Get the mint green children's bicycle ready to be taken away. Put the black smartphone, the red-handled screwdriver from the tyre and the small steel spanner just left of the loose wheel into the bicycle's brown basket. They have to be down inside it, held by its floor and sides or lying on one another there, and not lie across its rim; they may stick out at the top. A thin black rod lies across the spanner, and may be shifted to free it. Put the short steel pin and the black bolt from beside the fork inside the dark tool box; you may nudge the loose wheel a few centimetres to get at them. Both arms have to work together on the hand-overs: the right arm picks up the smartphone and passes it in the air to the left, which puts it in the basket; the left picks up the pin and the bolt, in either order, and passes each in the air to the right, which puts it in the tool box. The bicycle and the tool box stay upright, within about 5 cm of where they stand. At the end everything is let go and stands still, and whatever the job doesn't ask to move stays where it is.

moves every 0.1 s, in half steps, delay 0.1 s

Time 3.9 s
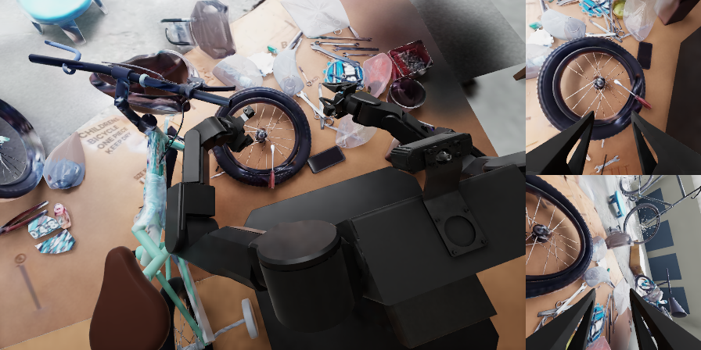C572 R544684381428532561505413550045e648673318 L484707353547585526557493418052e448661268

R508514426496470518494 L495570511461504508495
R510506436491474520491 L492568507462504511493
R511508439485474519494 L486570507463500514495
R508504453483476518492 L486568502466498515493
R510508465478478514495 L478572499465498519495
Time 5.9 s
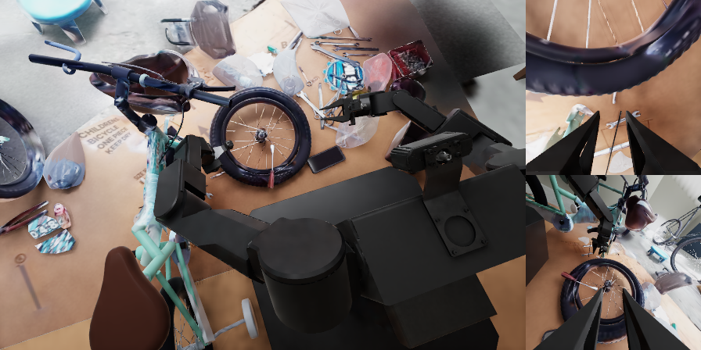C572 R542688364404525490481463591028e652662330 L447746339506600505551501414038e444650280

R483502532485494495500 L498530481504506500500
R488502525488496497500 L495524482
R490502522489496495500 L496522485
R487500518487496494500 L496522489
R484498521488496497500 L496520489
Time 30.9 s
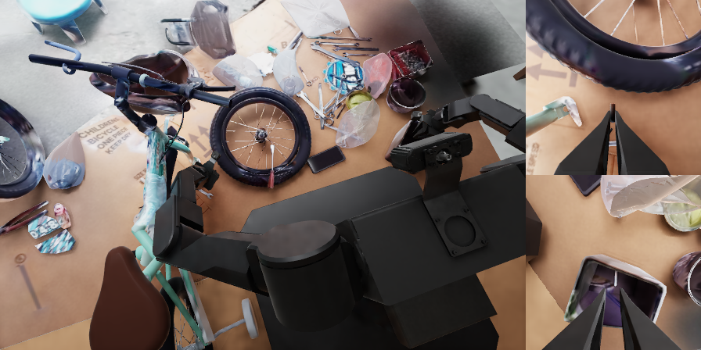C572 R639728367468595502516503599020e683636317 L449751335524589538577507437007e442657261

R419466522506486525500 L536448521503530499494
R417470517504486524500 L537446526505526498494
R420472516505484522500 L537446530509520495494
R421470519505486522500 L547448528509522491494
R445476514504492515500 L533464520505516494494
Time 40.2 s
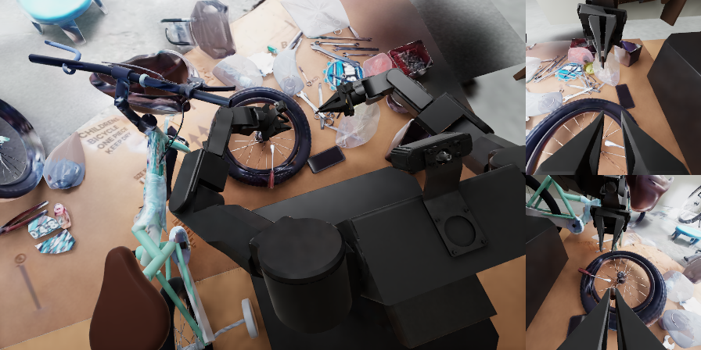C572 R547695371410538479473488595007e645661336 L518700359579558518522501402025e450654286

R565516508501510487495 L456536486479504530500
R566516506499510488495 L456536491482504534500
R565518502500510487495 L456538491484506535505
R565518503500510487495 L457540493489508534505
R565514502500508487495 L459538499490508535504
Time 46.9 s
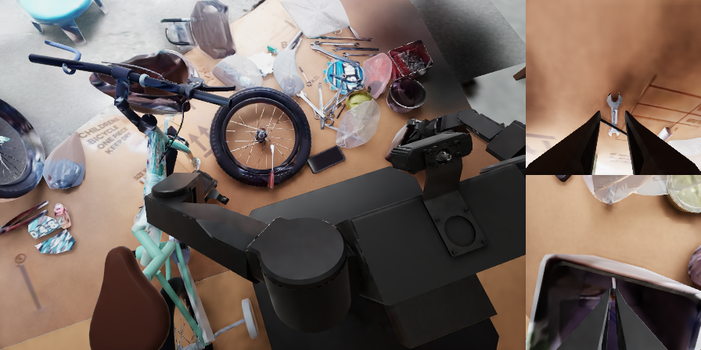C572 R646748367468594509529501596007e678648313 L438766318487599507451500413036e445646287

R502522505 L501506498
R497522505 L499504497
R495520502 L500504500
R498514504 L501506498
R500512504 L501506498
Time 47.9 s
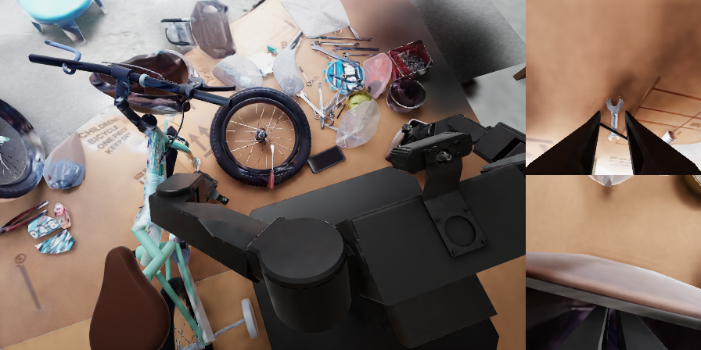C572 R646756367469595509530501595007e673653316 L438767318488599507451500413036e446648287

R499496506 L502504496
R499496506 L502504496
R497496505 L502504496
R499496506 L502504496
R497496505 L503504497
R498498504 L502504496
L502504496
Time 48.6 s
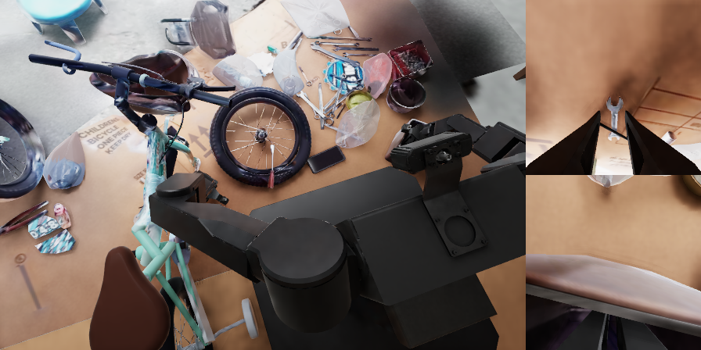C572 R646756368469594509530500596007e673653316 L438767318488599507451500413036e446648287

L502504496
L502504496
L503504497
L502504496
R502500501500500500515 L503504497500502500464
R502500501500500500515 L502504496500502500464
R502500501500500500512 L504504495500500500478
L504504495500500500493
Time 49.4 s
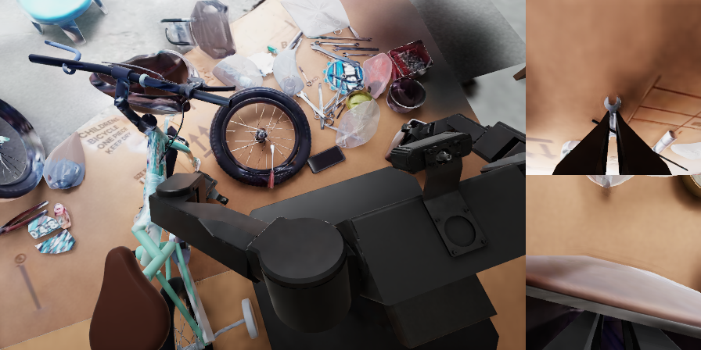C572 R646756368468594510529500596020e673653317 L437767318487599507450500413008e446648287

L504504495500500500493
L504504495498500499493
L504504495
R500488500 L518500499499498497493
R500476500 L531498505499496497493
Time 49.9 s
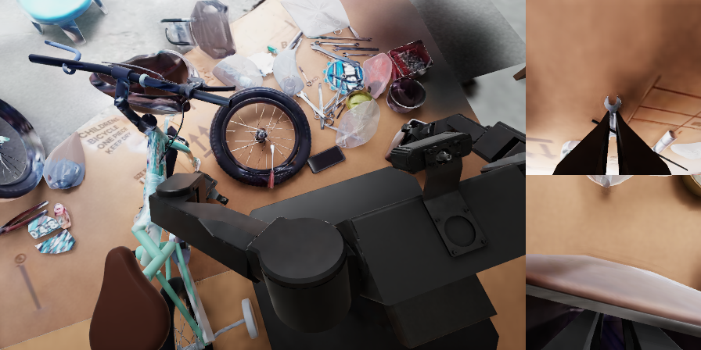C572 R646756368470595509530500595020e674652316 L437767318487599507450500413008e446648287

R497462501 L551490513499492493493
R500452500 L571484522501490489493
R503458495 L584468539506496487493
R496464494 L585458541508496488493
R494466495 L577448544509496489493
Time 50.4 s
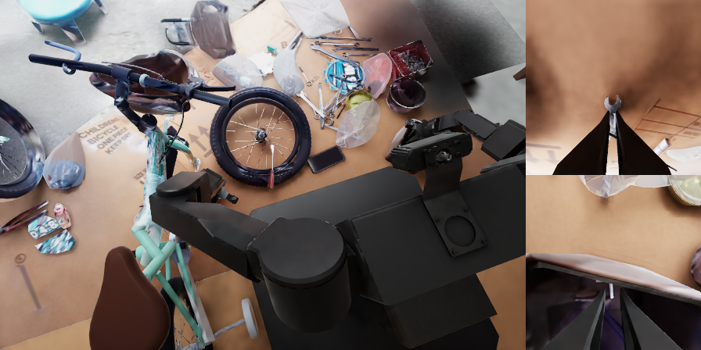C572 R646748369470595510530500595020e677649314 L451766317489599504455498411008e445647287

R495476496 L545458541510498492493
R499476497 L531452534511498494493
R496474494 L530442525512498497493
R496468494 L548430531514500493493
R500474496 L545444536512502492493
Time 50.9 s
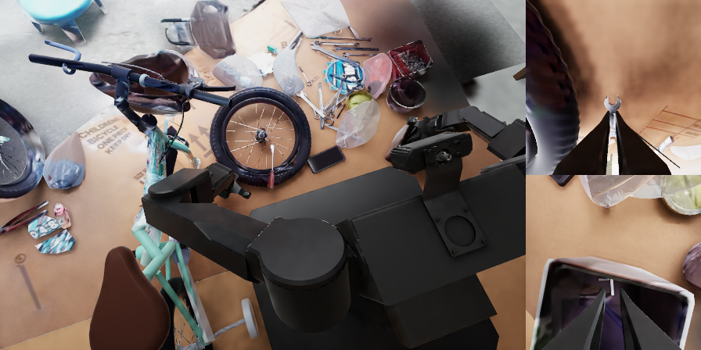C572 R645743369469595510530500595020e680646313 L461756322491599511455506411008e442643286

R497476497502496501500 L545444536512504492493
R492474494 L540436532513502495493
R490468493 L548424533517502492493e477476478
R494474495 L534438531514502493493e482482483
R492478494500494500500 L537442526512502492493
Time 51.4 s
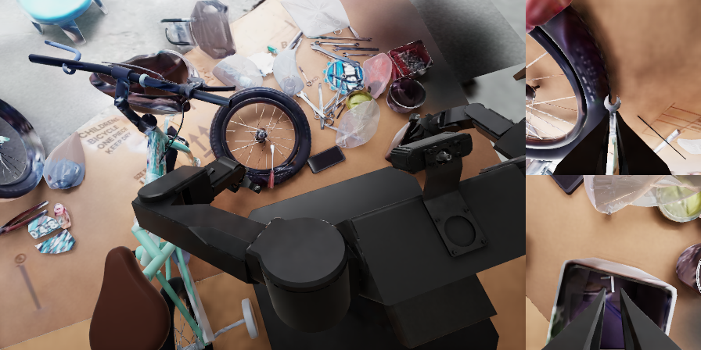C572 R644737369470595510529499596020e682643312 L472744328496598521452516414008e439640284

R485476493498494499500 L536438521512502497493
R479472497500494500500 L546424530514504493493
R485476500 L536436532512504492493
R482478501502494501500 L531434532514502493493
R478480499500494500500 L532432526513502495493
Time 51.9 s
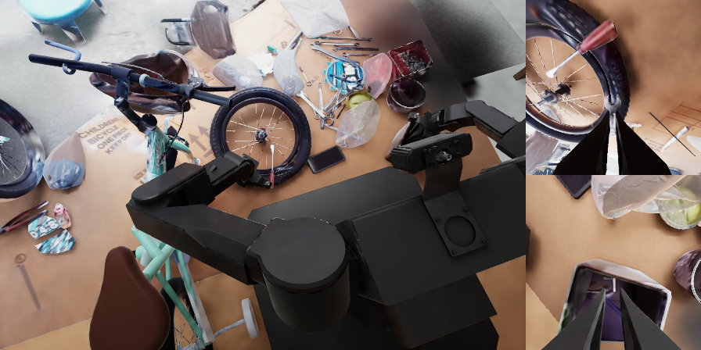C572 R642734368472596507525501597020e682642312 L481734331497596528449523417008e438637283

R471480500502492501500 L542422528515504491493
R474482504502494501500 L533436528512504492493
R470484504502492501500 L529434527511504494493
R463486503502492501500 L530430525511502494493
R462488502502490501500 L542418533515506491493
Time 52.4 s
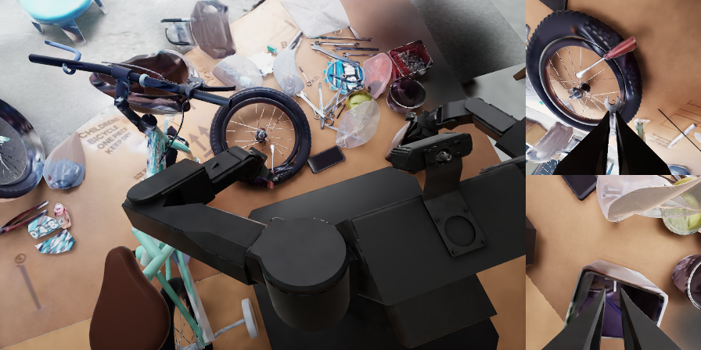C572 R639731368475597505520500598020e682642313 L491720335503593536447532421008e436635283

R461492498500492504500 L529434529512504492493
R458496496498492504508 L530436525512504492493e495490497
R457496493499490502508 L536430523512504492493
R451496497501490503505 L547420526514506489493
R459496494501492503500 L534438518510506492493
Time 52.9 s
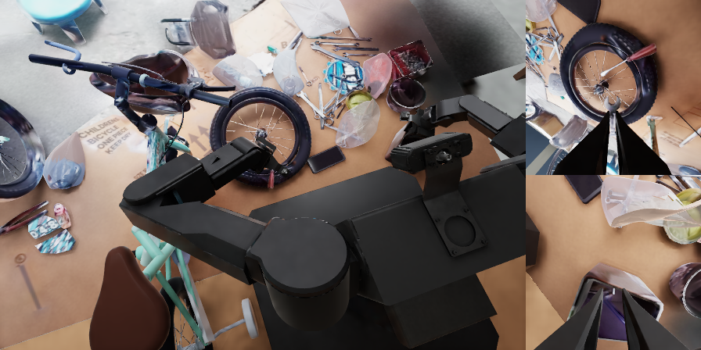C572 R634731368476597503515500599027e680644314 L498709338508590542446539425008e436632284

R460498495499492502507 L533432528512504492493
R459498494499490502507 L538424528512504492493
R451498497500490504500 L547412533516508490493
R461498493499492502500 L536430528513508491493
R463498494499492502507 L529432524512506492493
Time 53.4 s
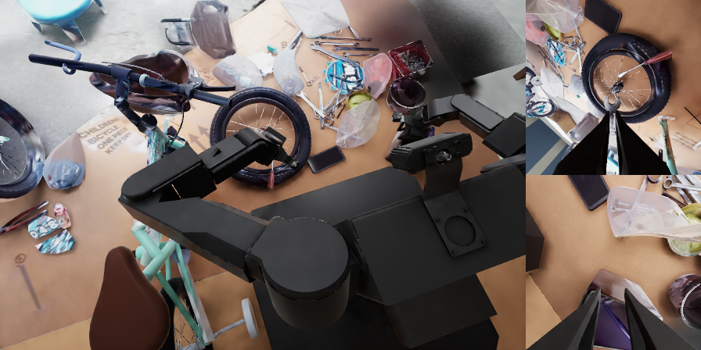C572 R628732367478597501510501599033e678646316 L505696344514586549446548431008e436629286

R460498495501490503507 L529426524510506492493
R453500496501490503500 L537410530513508491493
R461500493499492502500 L527424528514504493493
R463500494500492500507 L521428525512504492493e499486506
R462498496500492500507 L520426523509506491493
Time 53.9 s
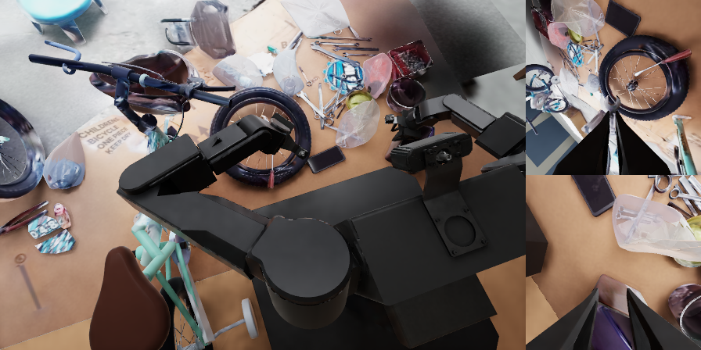C572 R623732367480598499505502600044e675649318 L511682348520582553447554435008e436625290

R452498495501490503500 L523408532513506491493
R460500495501492503500 L519424526511506494493
R464500492501492503508 L508426526511504494493
R465500495500490500508 L502424525508504493493
R458500496500490500500 L496408533512504492493
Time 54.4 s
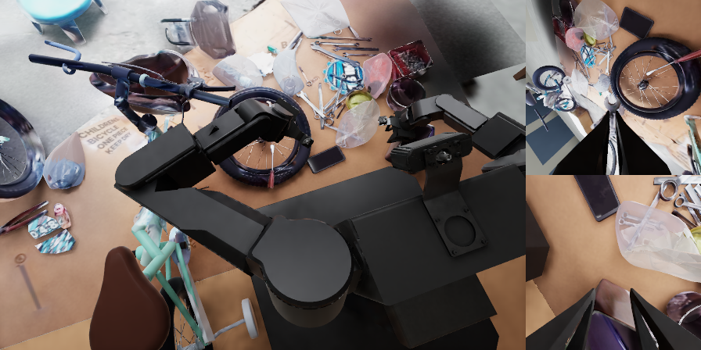C572 R617733366481598497500503600052e672652319 L514667354527578556447561441008e436620291

R461500498502492501500 L491426529511502494493
R466502493502494501507 L479436526507500494493
R468502494503492499507 L465434528
R457502493502490501500 L450416541508496497493
R460498495501492503500 L462430535509496495493e486472483
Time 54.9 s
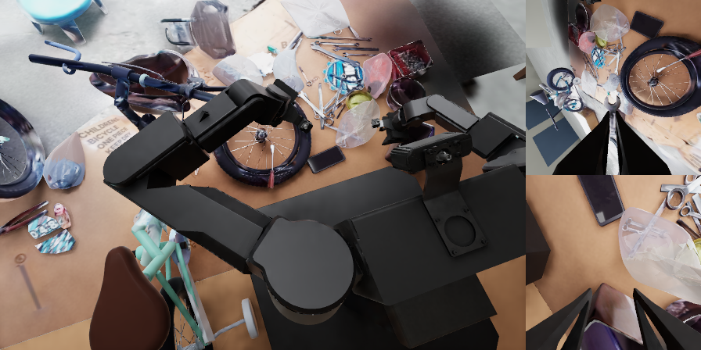C572 R612734366483599497496502600058e669654321 L511654359533576557448565444008e434613291

R463498494501492503507 L456444528505494498493
R467500496501492498507 L448442531503496497493
R459502494501492498500 L432434537503494497493
R460500495501494503500 L442436535507492499493
R468502494501492503508 L442446530504492500493
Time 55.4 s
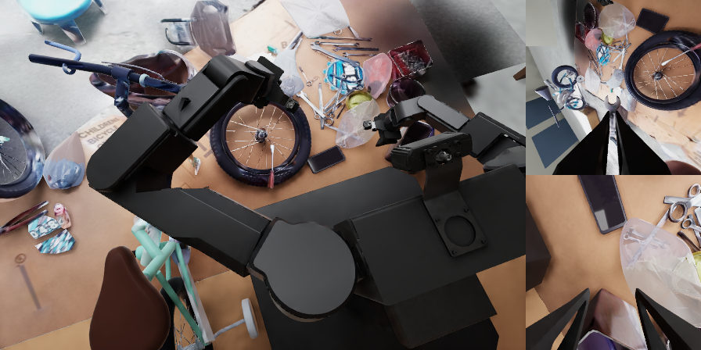C572 R606735365485599496492503600064e665657323 L502644365534575557451566443008e432606287

R471502496503492499508 L441452523499496497493
R460502495502492501500 L422440535501490498493
R464502492499494502500 L436450528503490499493
R468502494500494500507 L438456524501492498493
R469504495500494500507 L434462520496494498493
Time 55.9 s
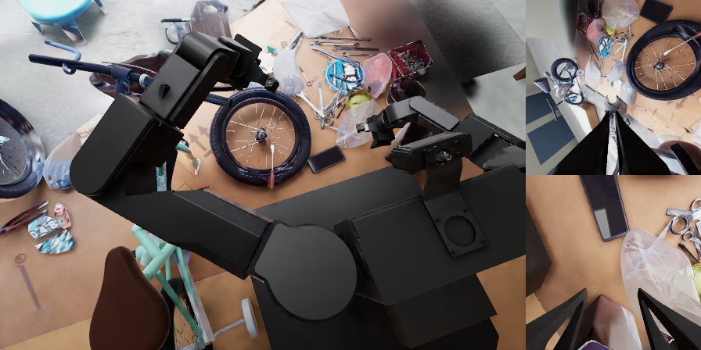C572 R601736365487599496488502599074e662659324 L491637369536576554453565440008e430599285

R461504493502492501500 L414454529497488501493
R470504493503494499500 L434462523498490499493
R473504492500494500507 L436472519496488500493
R470504493500494500507 L428478517491490500493
R464506497501494498500 L416470525492488498493
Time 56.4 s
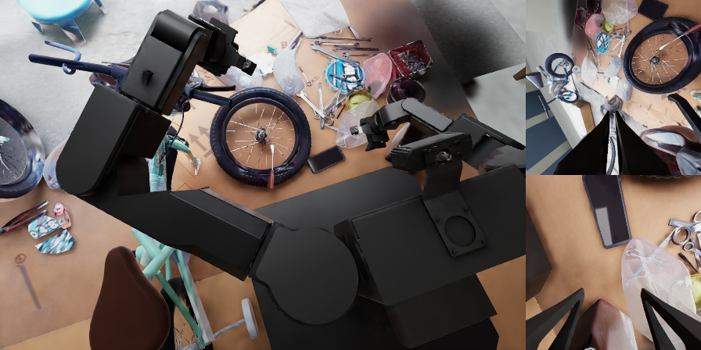C572 R596737363489599496483502599082e658661326 L476633374534580550456560433008e430593284

R471506496 L435470521496488498493
R474508495501496498507 L436480519492486498493
R477508494502494496507 L431490517485486500493
R467508491500492500500 L416488525485482500493
R472506494 L447484520494488499493
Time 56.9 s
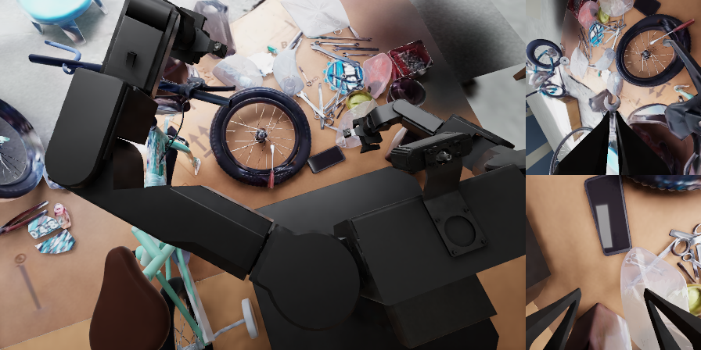C572 R590739362491600496479502598088e653664327 L460632378531585542465552422008e432587286

R474508495501496498508 L446496517488484501493
R472510494502494496508 L441510513480482500493
R465510490501492498500 L439506518484480501493
R463510490501492498506 L439512514484478501493
R465512490501492498506 L436522510479476502493
